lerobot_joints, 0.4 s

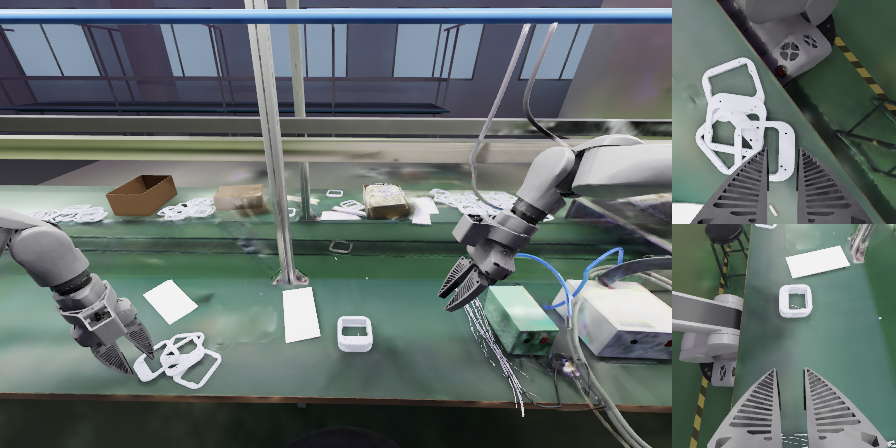R joints 45 -71 -129 -103 37 -17 62, 336 -238 161, 0 41 -91, 100 0 0, 33. L joints -50 75 156 -78 6 -40 -45, 266 476 36, 1 -13 -99, -79 61 -9, 38. Base. Camera -117 24 627, 86 0 -50, 0 -100 0
{"right_j1.pos": 44.5, "right_j2.pos": -71.1, "right_j3.pos": -128.8, "right_j4.pos": -102.6, "right_j5.pos": 37.0, "right_j6.pos": -17.2, "right_j7.pos": 62.3, "right_grip.pos": 27, "left_j1.pos": -49.9, "left_j2.pos": 74.9, "left_j3.pos": 156.0, "left_j4.pos": -78.2, "left_j5.pos": 6.4, "left_j6.pos": -39.7, "left_j7.pos": -44.7, "left_grip.pos": 31, "forward.pos": 0.0, "left.pos": 0.0, "turn_left.pos": 0.0}

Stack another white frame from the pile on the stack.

{"right_j1.pos": 44.5, "right_j2.pos": -71.1, "right_j3.pos": -128.8, "right_j4.pos": -102.6, "right_j5.pos": 37.0, "right_j6.pos": -17.2, "right_j7.pos": 62.3, "right_grip.pos": 27, "left_j1.pos": -48.8, "left_j2.pos": 74.3, "left_j3.pos": 155.8, "left_j4.pos": -77.0, "left_j5.pos": 6.7, "left_j6.pos": -40.7, "left_j7.pos": -43.9, "left_grip.pos": 32, "forward.pos": 0.0, "left.pos": 0.0, "turn_left.pos": 0.0}
